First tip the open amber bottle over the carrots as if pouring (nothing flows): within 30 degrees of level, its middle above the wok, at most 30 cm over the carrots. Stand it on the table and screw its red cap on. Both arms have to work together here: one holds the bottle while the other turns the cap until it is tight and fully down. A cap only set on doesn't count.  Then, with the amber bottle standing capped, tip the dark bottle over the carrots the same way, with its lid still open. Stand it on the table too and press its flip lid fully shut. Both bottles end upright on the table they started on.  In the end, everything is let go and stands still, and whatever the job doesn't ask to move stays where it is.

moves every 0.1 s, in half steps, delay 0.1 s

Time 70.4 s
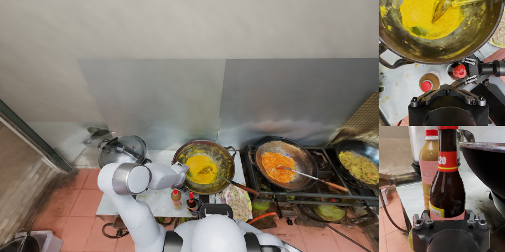C547 R491819354422535552555501583070e619763265 L485763354507599512580502440000e446614306

L556512527
L552516525e506530552
L532524511e479536550
L520530492
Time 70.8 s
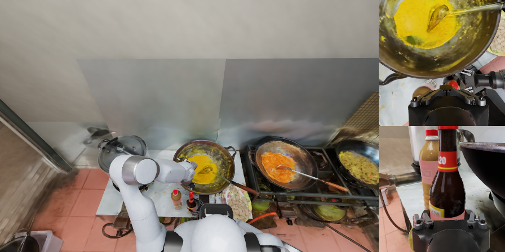C547 R491819354422535552555501583070e619763265 L496766360507599512580502440000e448619315

L505526479
L499518473e470522520
L498514472e460524519
L504512469
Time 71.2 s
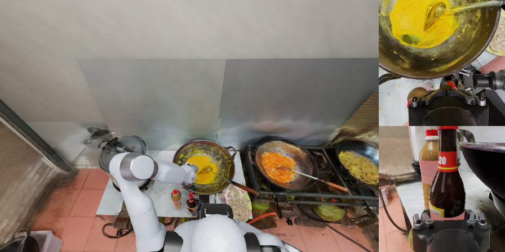C547 R491819354422535552555501583070e619763265 L497770356507599513580502440000e445623320

L502506479
L499506482
L499506484e476518512
L500508483e470522515
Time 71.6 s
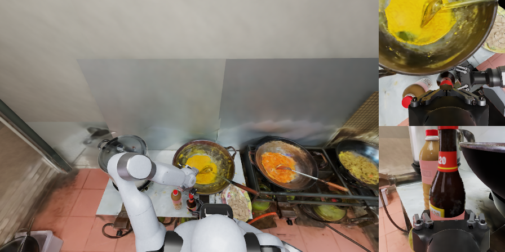C547 R491819354422535552555501583070e619763265 L497772353507599513580502440000e442624321

L502506487
L502506490
L499508493
L499508493e487514512
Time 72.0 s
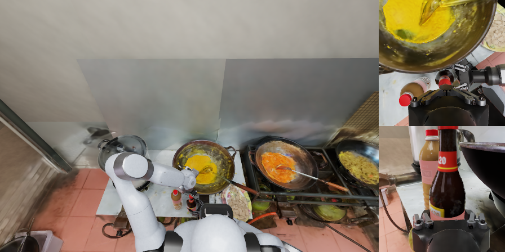C547 R491819354422535551555501583070e619763265 L497773351508599512580501440000e438627323

L497508494e484518512
L500508494
L500508494
L499508493
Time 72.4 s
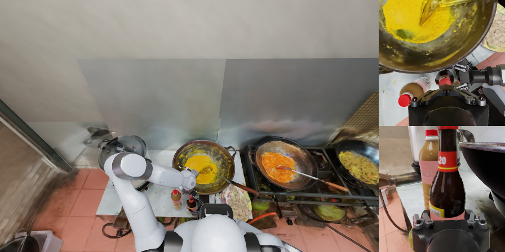C547 R491819354422535552555501583070e619763265 L497773351508599513580502440000e437628324

L499508493
L499508493
L499508493
L499508493
L497508491
L497508491
L493494490
L489480486
R500502500501500499521 L482456481
R500502500501500499521 L479438484
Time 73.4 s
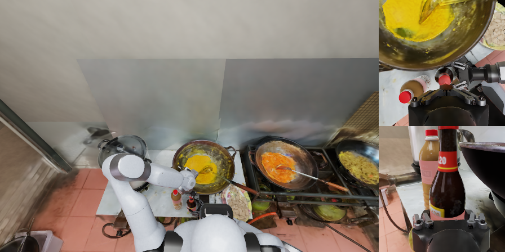C547 R491819354422535551555501583071e620762265 L495770349507599511580501440000e434626319

R519492488501500499518 L478430485
R540476484503502500507 L481432485e488454415
R529478489 L489458491e516458438
R520476489 L485464495503500503540
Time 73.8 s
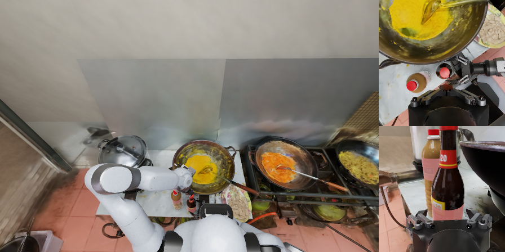C547 R496819350422536551555501583089e624759263 L492758346508599512580501439000e430619306

R523474489 L483462491500498503540
R529478489 L486460491500500500540
R517480495 L492474494501500499540e528470446
R514482498 L496488498501500499540e551466457
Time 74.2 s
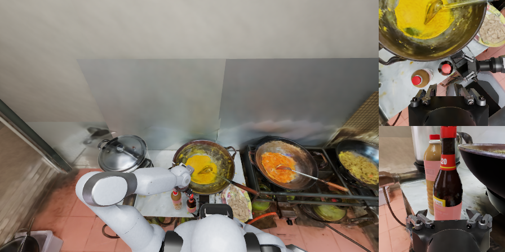C547 R501816347422536551555501583089e628755260 L491751344508599511580500440051e431615298

R514482498 L490496501501500504538
R514484498 L493500501500500503523
R511484497 L499498501500500500510
R508484500 Le527488485
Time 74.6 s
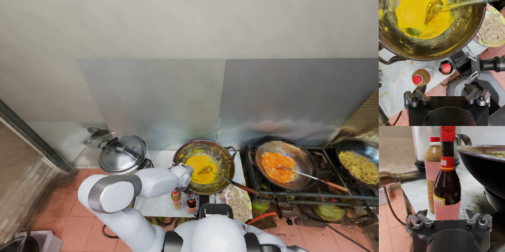C547 R503815345422536551555501583089e630752259 L490751345507599512580502440088e437611293

R510486502 Le533484482
R510486502e503494489 L494500503
R508486500e503494486
R506486503
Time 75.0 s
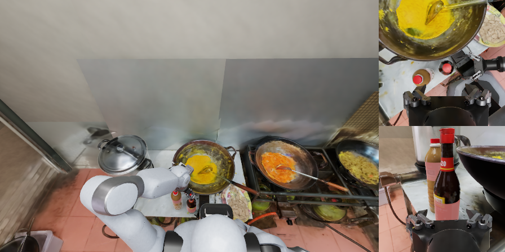C547 R505814344422536551555501583089e631751258 L489751345507599512580502440088e440610292

R503490506 Le520492492
R500490506 Le520492492
R498492507
R498492507
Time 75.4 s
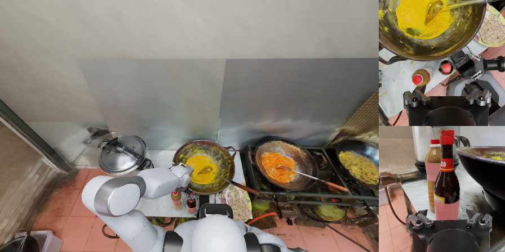C547 R506814344422536551555501583089e632750257 L489751345507599512580502440088e442609291

R498492507
R500492506
R498494504
R498496504
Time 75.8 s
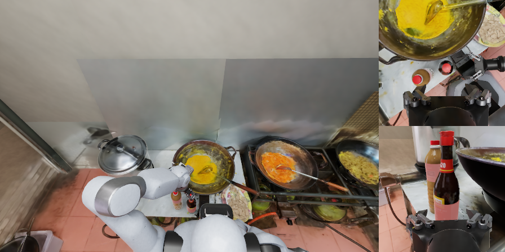C547 R506813344422535552556501583089e632750257 L489751345507599512580501440088e442609291

hold
hold
hold
hold
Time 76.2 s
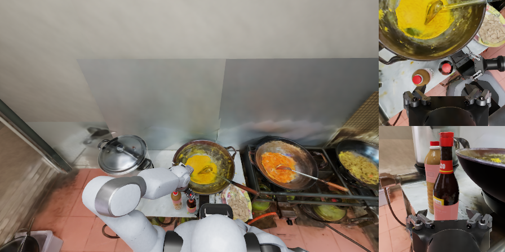C547 R506813344422535552556501583089e631750257 L489751345507599512580501440088e442609291

hold
hold
hold
hold
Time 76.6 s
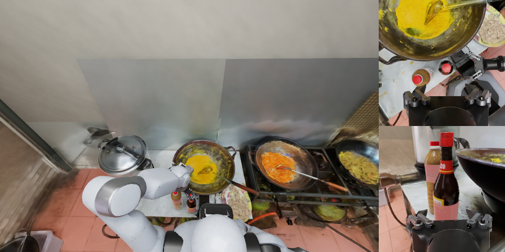C547 R506813344422535552556501583089e631750257 L489751345507599512580501440088e442609291

hold
hold
hold
hold
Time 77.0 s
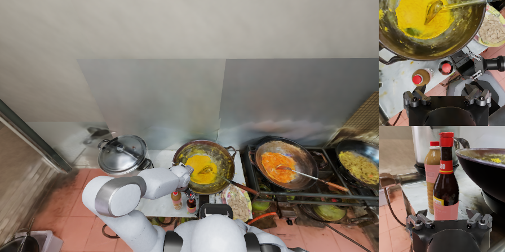C547 R506813344422535552556501583089e631750257 L489751345507599512580501440088e442609291

hold
hold
hold
hold
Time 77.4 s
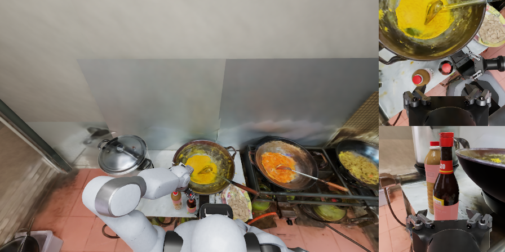C547 R506813344422535552556501583089e631750257 L489751345507599512580501440088e442609291

done
